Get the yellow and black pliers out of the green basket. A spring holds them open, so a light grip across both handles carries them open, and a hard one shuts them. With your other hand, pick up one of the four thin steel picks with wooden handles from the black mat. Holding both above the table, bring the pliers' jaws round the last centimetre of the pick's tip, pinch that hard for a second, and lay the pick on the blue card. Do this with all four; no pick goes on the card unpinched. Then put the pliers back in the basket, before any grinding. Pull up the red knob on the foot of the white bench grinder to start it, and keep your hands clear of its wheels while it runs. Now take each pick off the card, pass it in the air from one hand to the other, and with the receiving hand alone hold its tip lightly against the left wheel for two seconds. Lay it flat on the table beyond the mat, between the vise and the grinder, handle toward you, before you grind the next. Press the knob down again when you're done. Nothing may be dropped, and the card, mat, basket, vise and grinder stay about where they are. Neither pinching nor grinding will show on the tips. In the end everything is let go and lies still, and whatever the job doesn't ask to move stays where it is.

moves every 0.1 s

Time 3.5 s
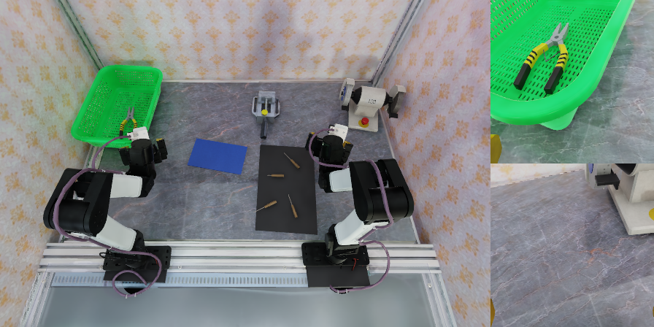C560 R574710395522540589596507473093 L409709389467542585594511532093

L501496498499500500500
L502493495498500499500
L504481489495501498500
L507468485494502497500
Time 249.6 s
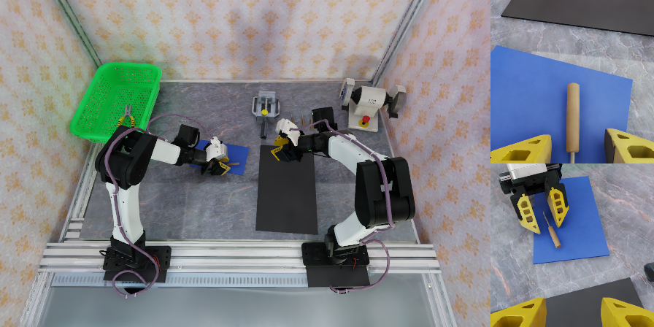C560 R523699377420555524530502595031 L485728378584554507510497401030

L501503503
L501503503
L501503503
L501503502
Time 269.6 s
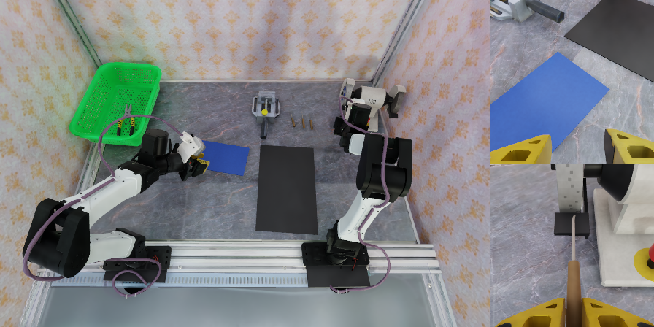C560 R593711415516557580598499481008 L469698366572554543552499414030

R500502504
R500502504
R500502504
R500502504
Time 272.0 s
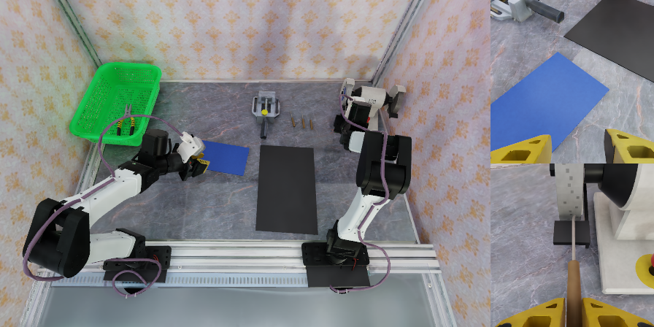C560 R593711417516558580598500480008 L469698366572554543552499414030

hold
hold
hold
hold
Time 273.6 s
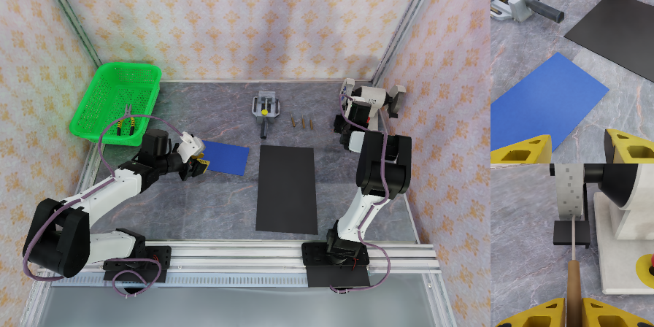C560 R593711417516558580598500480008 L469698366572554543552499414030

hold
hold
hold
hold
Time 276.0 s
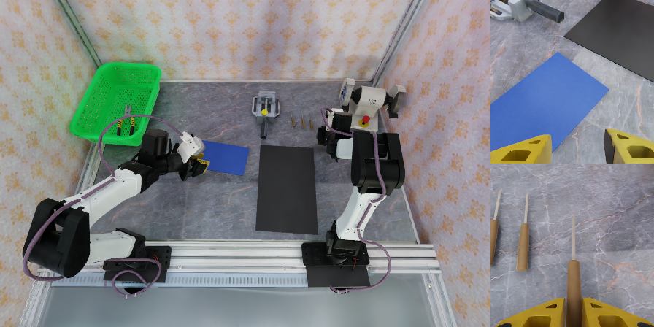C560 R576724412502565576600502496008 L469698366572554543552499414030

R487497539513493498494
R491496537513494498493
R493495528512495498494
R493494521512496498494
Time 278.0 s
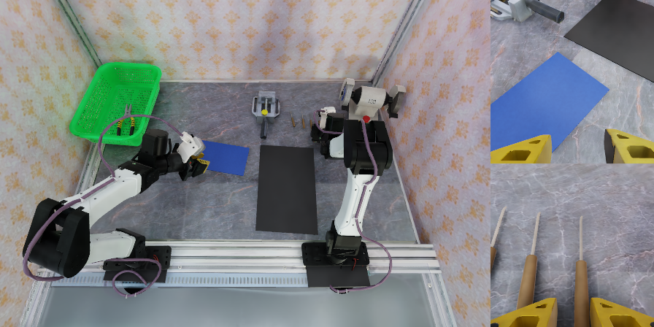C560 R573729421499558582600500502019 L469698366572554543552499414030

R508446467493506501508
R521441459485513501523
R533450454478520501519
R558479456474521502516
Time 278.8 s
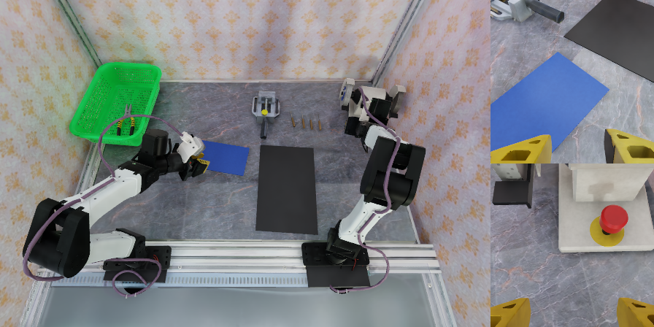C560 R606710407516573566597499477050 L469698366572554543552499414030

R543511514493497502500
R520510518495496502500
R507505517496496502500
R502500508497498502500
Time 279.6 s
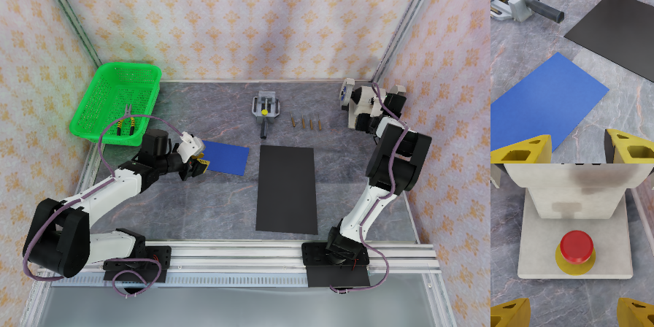C560 R614713413514575565598499481050 L469698366572554543552499414030

R502498497497501502500
R502499497497501501500
R501500498
R499502497
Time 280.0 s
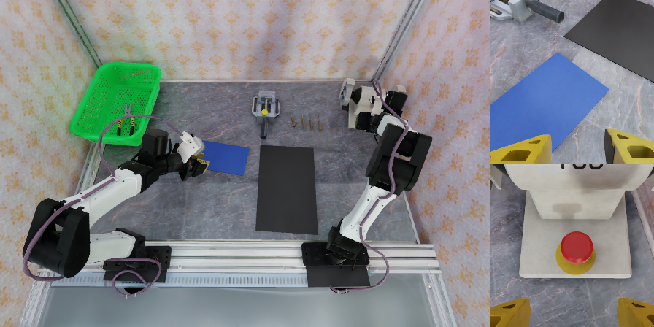C560 R614713413513576563598500481050 L469698366572554543552499414030

R500502498
hold
hold
hold
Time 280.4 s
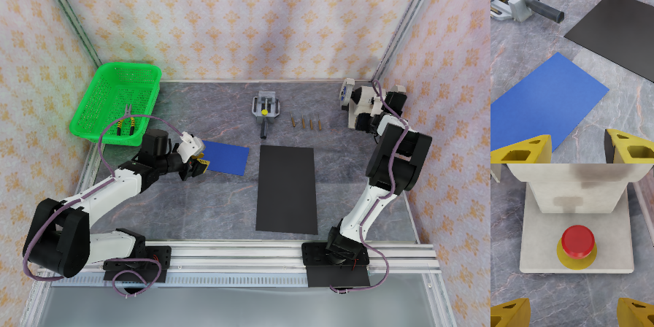C560 R614713412512577562598500481050 L469698366572554543552499414030

hold
hold
hold
hold
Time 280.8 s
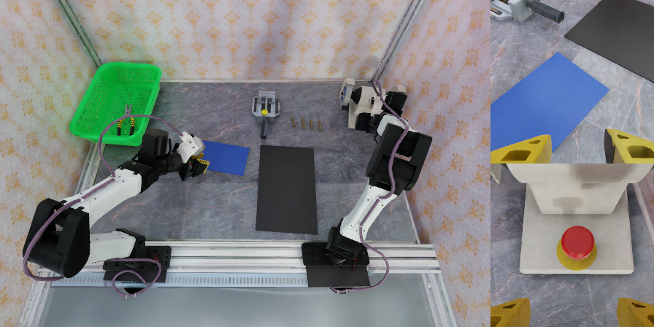C560 R614713413512577562598500481050 L469698366572554543552499414030

hold
hold
hold
hold
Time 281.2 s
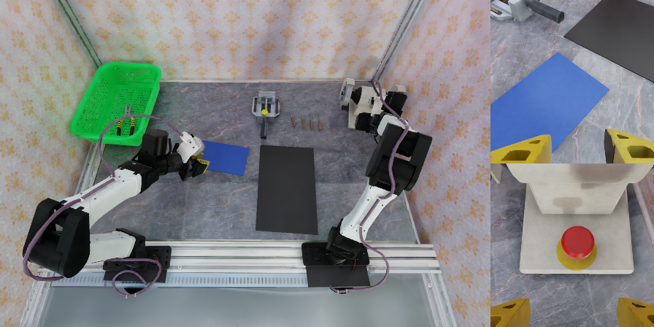C560 R614713413512577562598500481050 L469698366572554543552499414030

hold
hold
hold
hold
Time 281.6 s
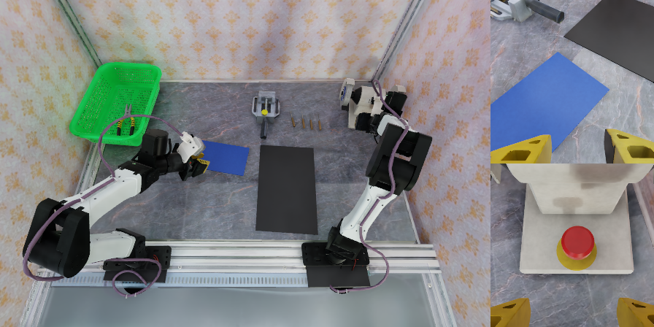C560 R614713413512577562598500481050 L469698366572554543552499414030

hold
hold
hold
hold
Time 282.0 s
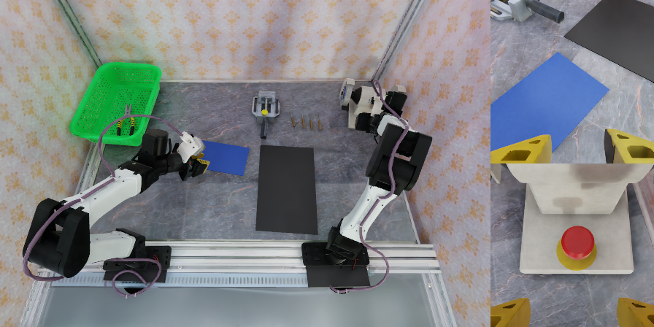C560 R614713413512577562598500481050 L469698366572554543552499414030

hold
hold
hold
hold
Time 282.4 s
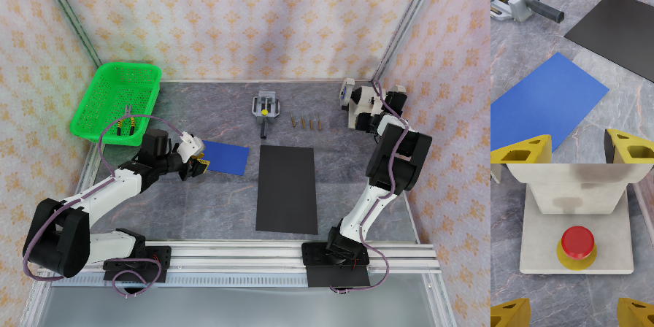C560 R614713413512577562598500481050 L469698366572554543552499414030

hold
hold
hold
hold
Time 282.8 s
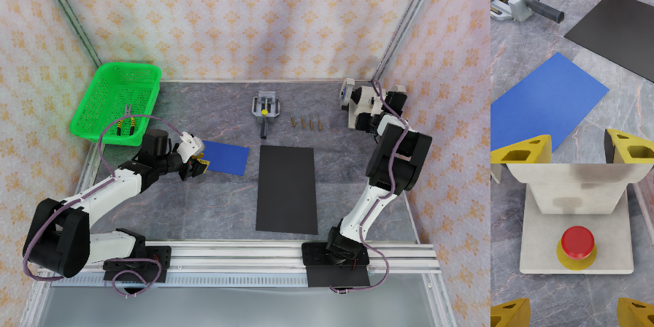C560 R614713413512577562598500481050 L469698366572554543552499414030

hold
hold
hold
hold
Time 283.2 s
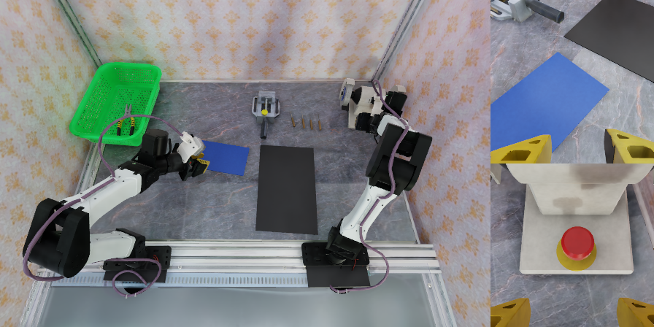C560 R614713413512577563598500481050 L469698366572554543552499414030

hold
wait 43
R501504505
R502508510
R504514519
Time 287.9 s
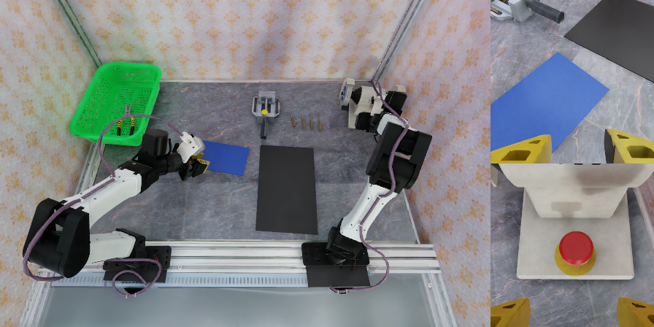C560 R615715414512577562598500481050 L469698366572554543552499414030

R505518525
R505517526
R502515525
R500510519
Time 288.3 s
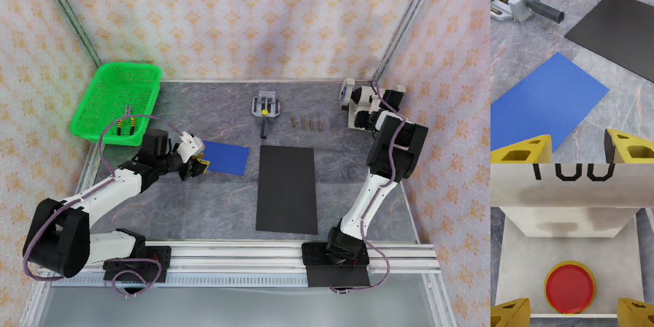C560 R617721422513578562598499481050 L469698366572554543552499414030

R499506516
R499503509
R498501506
R497501503
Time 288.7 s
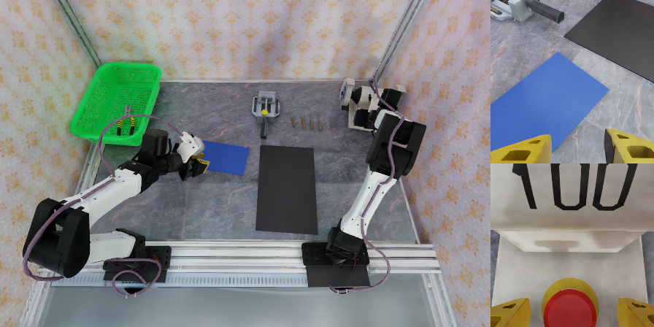C560 R618722424513577562598499481050 L469698366572554543552499414030

R497500502
R497501502
R497501502
R497501502500500501460
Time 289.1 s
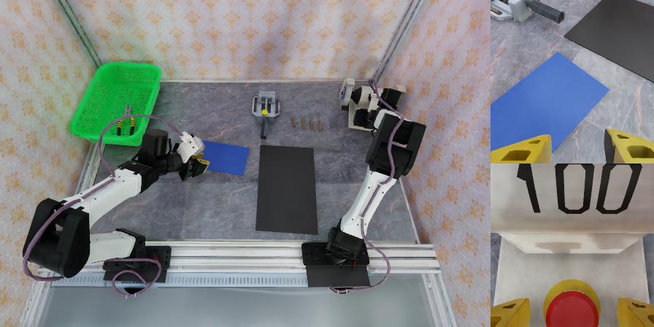C560 R617722425513577563598499481040 L469698366572554543552499414030

R498501501500500501460
R500500500500500501469
R500500500500500501475
R500500500500500501475
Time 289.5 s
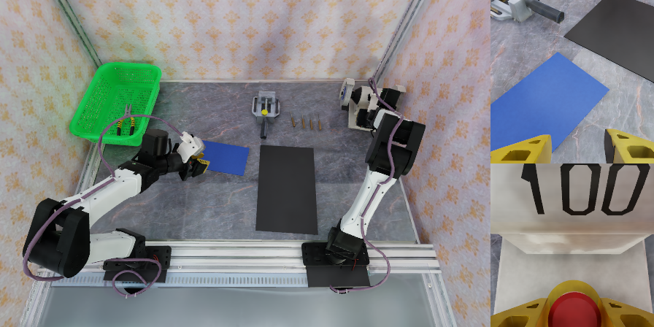C560 R617722425513577562598499480026 L469698366572554543552499414030

R500500500500500501475
R499506497499500501490
R497512494497500502490
R495522489494500503490
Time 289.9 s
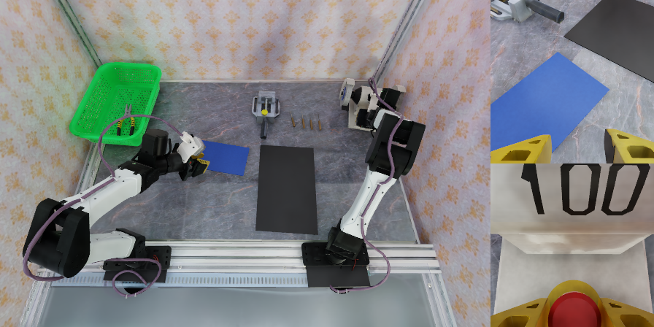C560 R617722425513577562598499480027 L469698366572554543552499414030

R492532483491500504490
R490542478488500505490
R488551473485500506490
R486561468483500507490
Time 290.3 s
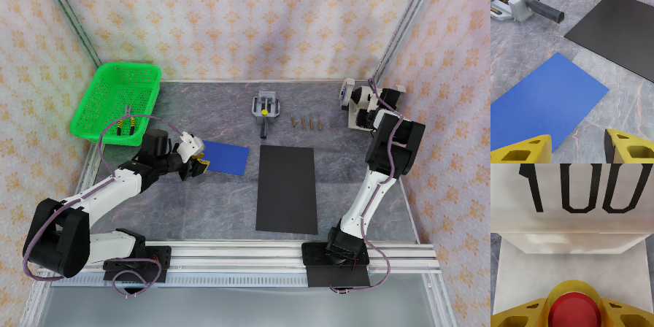C560 R617723425513577562598499480027 L469698366572554543552499414030

R483569463480500508490
R481574458478500509490
R479577453476500509490
R478581451475500510490
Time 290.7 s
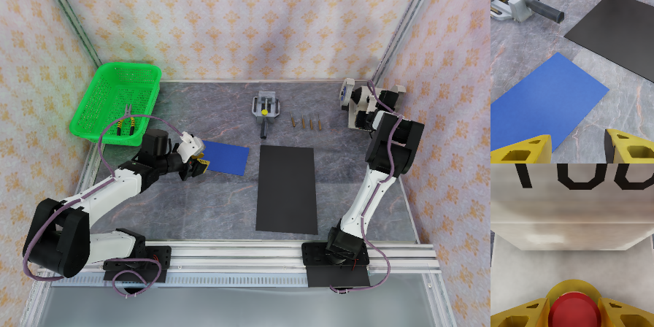C560 R617725425513578562598499480027 L469698366572554543552499414030

R477584449474500510490
R477584449474500510490
R477584449474500511490
R479577453476500510490
R480570457478500509490
R485551468484500507490
R491533480491500504490
R494520487495500503490
R497508495499500501490
R499504498500500501490
R500500500502500500490
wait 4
R500500500501500500525
R500500500501500500525
R500500500501500500521
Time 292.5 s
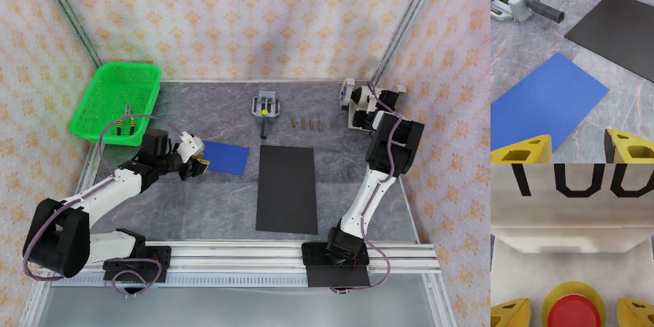C560 R618725425513577562598499480050 L469698366572554543552499414030

hold
R499502498
R499503497
R497498490
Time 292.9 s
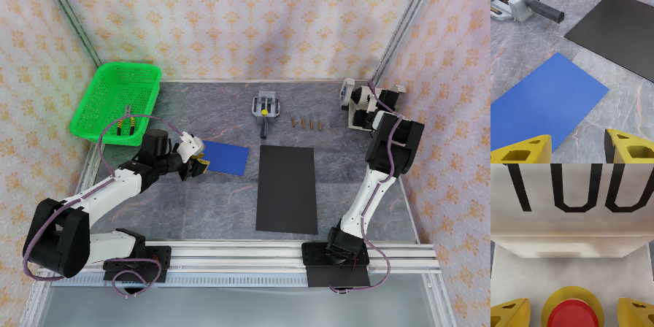C560 R618724426514576563598499480050 L469698366572554543552499414030

R496494483
R493480467
R491461454
R489453449
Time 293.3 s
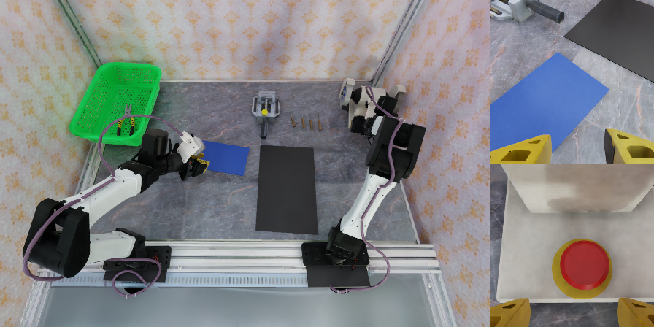C560 R614723416513578561598500480050 L469698366572554543552499414030

R493446454
R496458464
R495475469
R494490477497497501500
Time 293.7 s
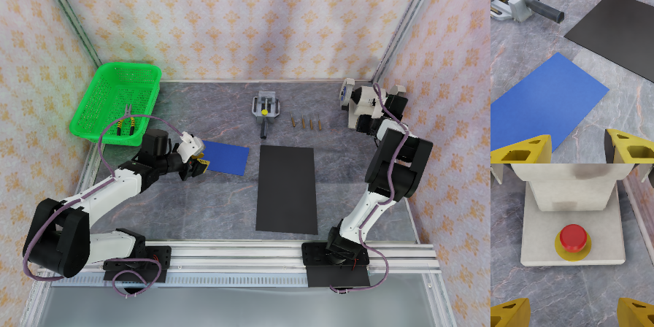C560 R614711409515575564598499478050 L469698366572554543552499414030

R495496482497497502500
R496495486498497501500
R497492489
R498491490
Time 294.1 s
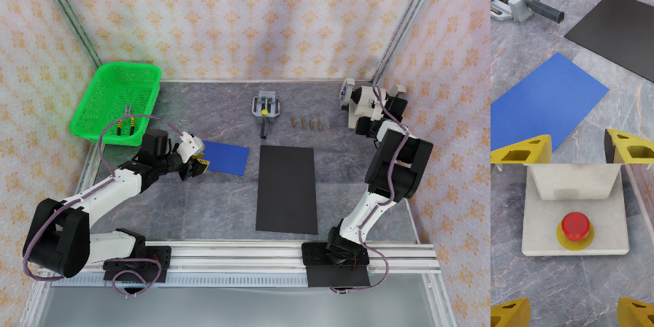C560 R613712407513576563598500479050 L469698366572554543552499414030

R498490490
R498491491
R498494494
R498499497
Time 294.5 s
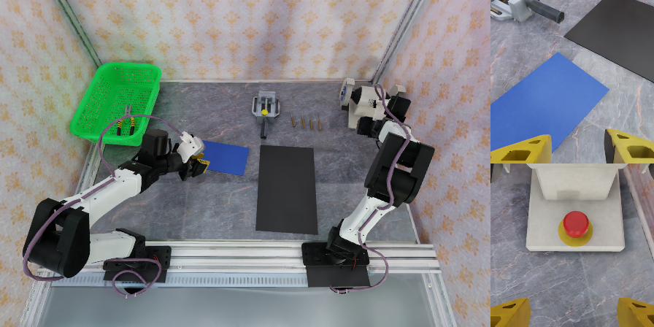C560 R613709405513576564598500481050 L469698366572554543552499414030

R499503498
R500503499
hold
hold
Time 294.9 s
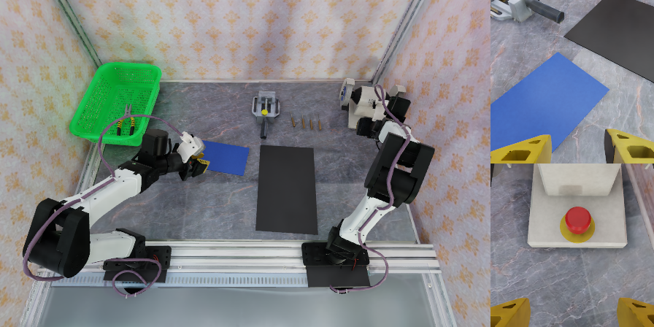C560 R612709405512577563598500481050 L469698366572554543552499414030

hold
hold
hold
hold
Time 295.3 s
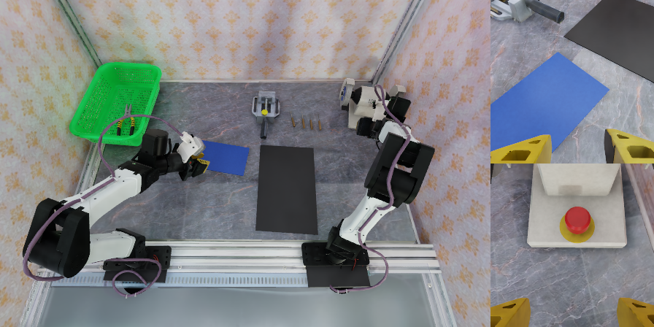C560 R612709405512577563598500481050 L469698366572554543552499414030

hold
hold
hold
hold
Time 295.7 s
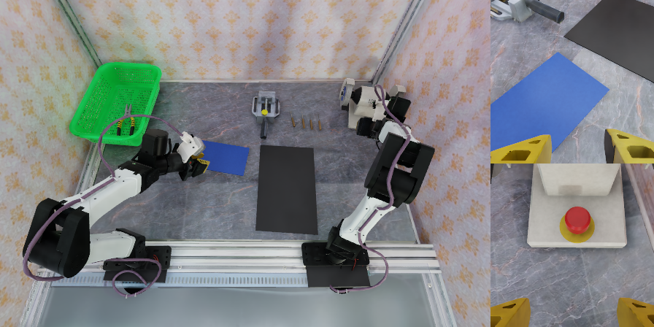C560 R612709405512577563598500481050 L469698366572554543552499414030

hold
hold
hold
hold
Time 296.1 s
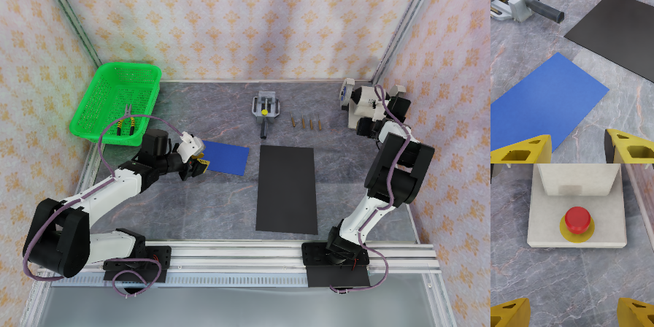C560 R612709405512577563598500481050 L469698366572554543552499414030

done
